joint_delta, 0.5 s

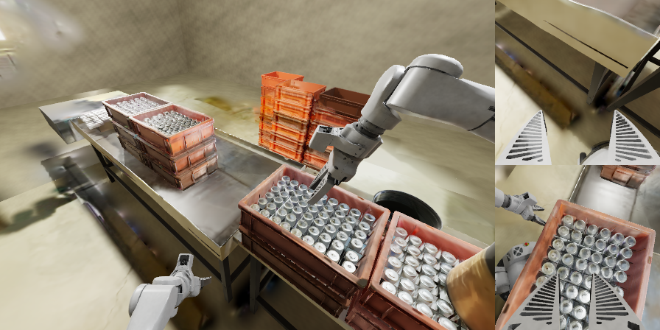R joints 19 -64 -60 -125 20 -78 70, 499 -172 374, 14 28 -95, 94 -35 4, 56. L joints 67 1 0 -101 0 53 1, 441 242 -48, 50 2 -86, 0 -100 -3, 119. Base. Camera 57 27 799, 81 0 -59, 0 -100 0

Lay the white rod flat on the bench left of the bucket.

R500500500500500500500499 B524492523
